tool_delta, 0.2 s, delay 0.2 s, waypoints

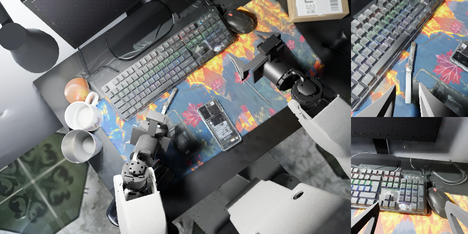R 186 750 247, -60 39 70, 75 -4 66, 89. L -48 820 49, 23 70 68, 95 0 -32, 31. Camera 904, 0 100 7, 100 0 0

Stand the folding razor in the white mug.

R500500500500500500499 L497499507498499501501
